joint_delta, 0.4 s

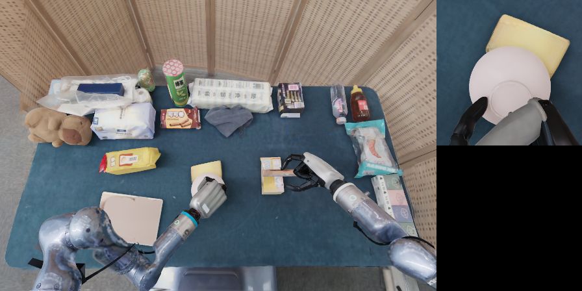R joints 22 -54 41 -107 -42 9 8, 399 -204 213, -19 87 -46, 98 18 -7, 42, tips -26 96 115, -48 134 134, -43 84 83, -61 79 77, -73 80 61. L joints -79 -107 12 -95 35 82 73, 378 19 72, 24 4 -97, 56 -82 11, 54, tips 17 91 124, 34 139 142, 29 76 82, 46 81 73, 59 83 56. Camera 231 -15 860, 37 1 -93, 4 -100 1

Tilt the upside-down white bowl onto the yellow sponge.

R500500500500500500500507t500500500i500500500 L501499500500501500500519t501497503i500504500
